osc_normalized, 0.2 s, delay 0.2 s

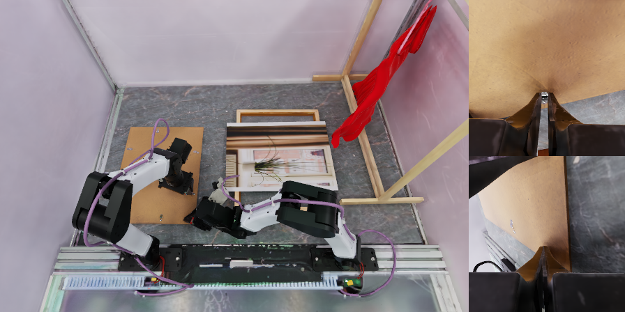R 135 197 15, 45 68 -58, -13 -59 -80, 0. L 231 204 17, 10 7 -99, 94 -35 7, 8. Camera -163 10 952, 50 3 -87, 0 -100 -3

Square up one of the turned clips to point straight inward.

[0.000, 0.000, 0.000, 0.000, 0.000, 0.000, 1.00, -0.007, -0.001, 0.011, 0.005, 0.005, 0.121, 0.90]
